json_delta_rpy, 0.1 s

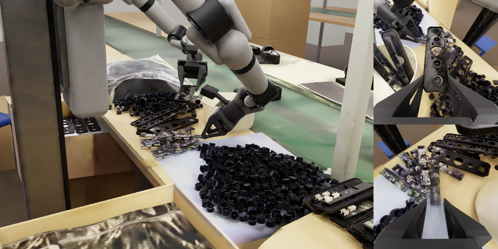R 314 -91 34, -49 51 -71, 72 69 0, 37. L 361 127 111, -46 -63 -62, -82 57 3, 49. Camera -252 -1097 493, 42 84 -35, 90 -44 2

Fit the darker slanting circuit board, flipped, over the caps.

{"right": {"position": {"x": 0.3, "y": -0.6, "z": -4.2}, "rotation": {"roll": -0.1, "pitch": 0.0, "yaw": 0.3}, "grip": 0.42}, "left": {"grip": 0.34}}
